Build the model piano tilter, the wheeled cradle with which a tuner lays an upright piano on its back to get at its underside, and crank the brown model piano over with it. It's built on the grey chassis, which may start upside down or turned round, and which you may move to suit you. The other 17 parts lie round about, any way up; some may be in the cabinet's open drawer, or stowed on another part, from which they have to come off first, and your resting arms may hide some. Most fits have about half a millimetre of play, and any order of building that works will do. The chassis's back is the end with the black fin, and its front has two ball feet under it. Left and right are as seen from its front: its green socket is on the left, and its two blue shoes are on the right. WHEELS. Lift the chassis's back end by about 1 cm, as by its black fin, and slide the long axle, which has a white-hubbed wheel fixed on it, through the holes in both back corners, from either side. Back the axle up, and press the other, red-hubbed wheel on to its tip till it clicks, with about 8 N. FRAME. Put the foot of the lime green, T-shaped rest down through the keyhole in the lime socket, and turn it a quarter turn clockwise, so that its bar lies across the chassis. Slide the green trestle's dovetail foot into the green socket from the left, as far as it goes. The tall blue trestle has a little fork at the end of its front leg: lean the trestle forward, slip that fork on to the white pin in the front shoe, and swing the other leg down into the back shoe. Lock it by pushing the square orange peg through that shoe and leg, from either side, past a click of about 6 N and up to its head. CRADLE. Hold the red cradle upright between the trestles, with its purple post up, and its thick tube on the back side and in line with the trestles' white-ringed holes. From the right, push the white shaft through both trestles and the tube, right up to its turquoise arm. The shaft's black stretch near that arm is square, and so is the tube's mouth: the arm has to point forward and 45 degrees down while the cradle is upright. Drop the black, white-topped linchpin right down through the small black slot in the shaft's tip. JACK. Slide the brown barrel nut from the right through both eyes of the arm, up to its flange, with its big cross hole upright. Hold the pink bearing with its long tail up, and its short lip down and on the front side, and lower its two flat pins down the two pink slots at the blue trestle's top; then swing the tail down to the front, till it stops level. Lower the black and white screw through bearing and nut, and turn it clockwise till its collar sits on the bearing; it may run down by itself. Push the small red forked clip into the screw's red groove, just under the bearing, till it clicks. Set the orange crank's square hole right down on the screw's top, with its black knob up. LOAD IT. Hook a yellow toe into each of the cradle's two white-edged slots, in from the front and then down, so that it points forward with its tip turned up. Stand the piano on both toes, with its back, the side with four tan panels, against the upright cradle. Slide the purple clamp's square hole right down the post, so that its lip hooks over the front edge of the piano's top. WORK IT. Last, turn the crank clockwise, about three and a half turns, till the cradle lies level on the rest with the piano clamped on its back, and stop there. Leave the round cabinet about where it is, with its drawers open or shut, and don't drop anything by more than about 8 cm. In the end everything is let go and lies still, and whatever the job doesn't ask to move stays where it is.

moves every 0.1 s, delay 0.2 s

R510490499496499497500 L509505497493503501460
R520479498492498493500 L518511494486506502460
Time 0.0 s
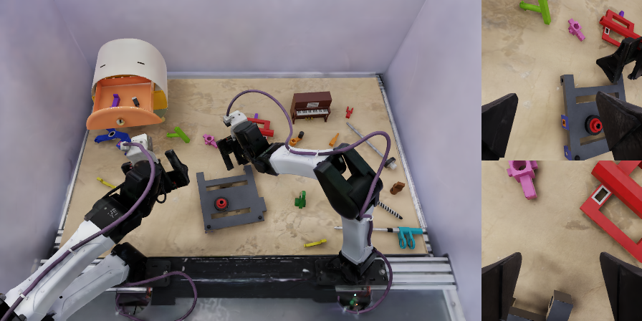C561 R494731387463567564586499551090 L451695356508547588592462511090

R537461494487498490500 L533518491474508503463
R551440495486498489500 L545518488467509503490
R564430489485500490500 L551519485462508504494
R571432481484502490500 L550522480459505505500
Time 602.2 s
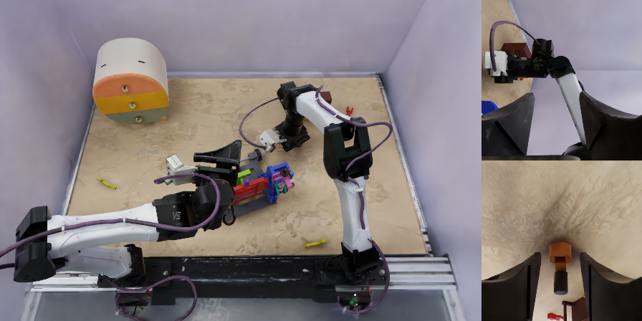C561 R549740401494600497443499582045 L495665355507511599506401511052

hold
R501500500500500500460
R501500500500500500460
R501500500500500500467
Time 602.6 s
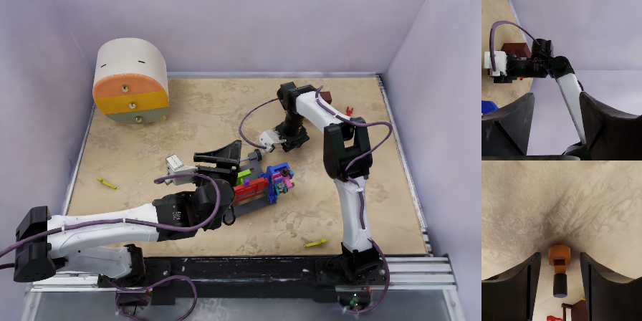C561 R549740401493600497443499582040 L495665355507511599506401511052

R501500500500500500479
R501499500500500500479
R501499500500500500479
R501493499 L497501501497506496500
R501486499 L493502502495511493500
R499470498501501501490 L488503502491521487500
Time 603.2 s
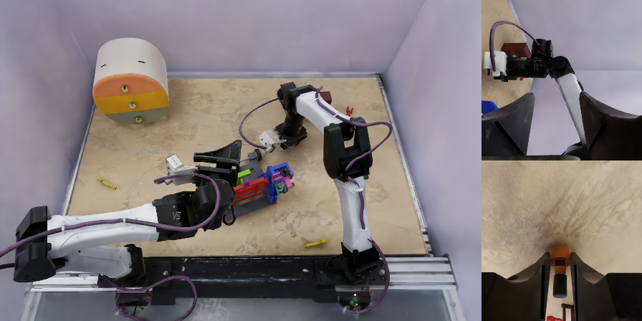C561 R549740401493600497443499582022 L496665355508512599506401511052

R498454496502502503490 L483505503489528482500
R488429492510504513490 L486507503491535479500
R479408487519506522490 L493509501493541477500
R471392481526507531490 L503509501501546480484
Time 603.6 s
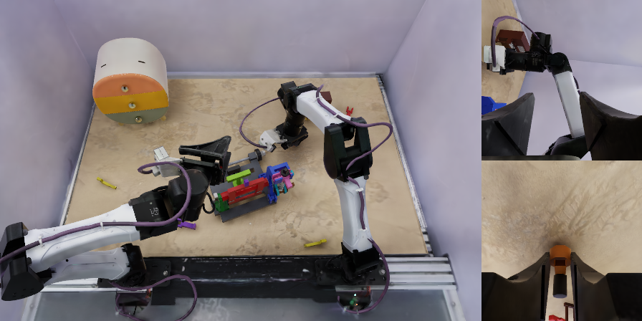C561 R549738400492600494443500582022 L488665358522516596495402517052

R463385482531507537490 L510501501508550480484
R452395482533501541490 L516492500518553484487
R446410478532495542490 L517484500526555488500
R438423473532488541490 L517478498532553493500
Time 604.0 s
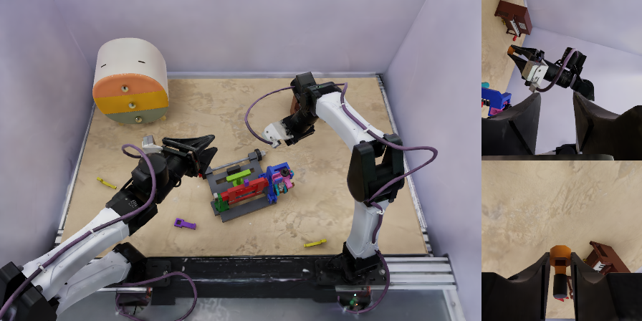C561 R544713391469594514451471582022 L481673365548517586485405527037

R432425470535482540490 L515473492536549497500
R427425468537477539490 L514467485535541498500
R427423466539474538490 L511459483535533498500
R428424465540472537490 L507462484529522498500
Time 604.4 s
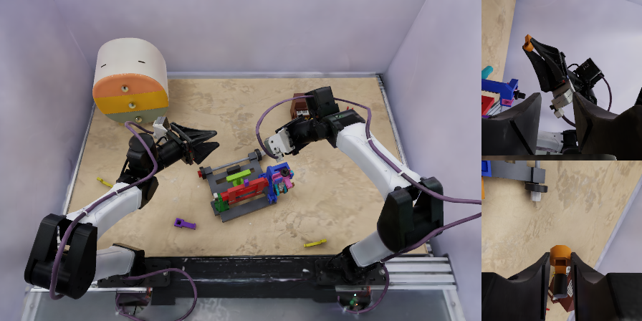C561 R531699381438572531460437566022 L484679373578506562487404525036

R430426462541470536490 L502473486521514499500
R436430462539471533490 L500482490515508500500
R444432464537473531490 L499485494511505500500
R456435470532479527490 L498486497510503500500
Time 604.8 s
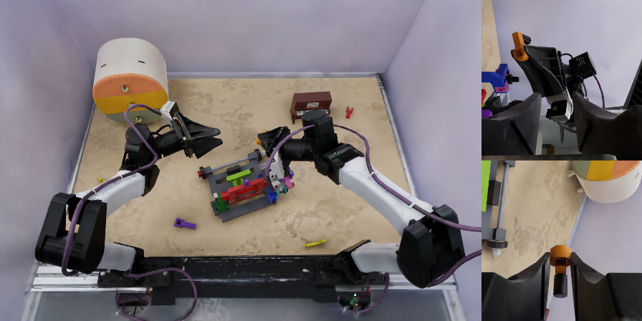C561 R511690370414541528469411535022 L487672369589493545488401509036

R465441474528483523490 L497487499509501499500
R477452482520489517490 L498489500507501499500
R486465489514493512490 L498493500505500499500
R492475493509496508490 L500497500
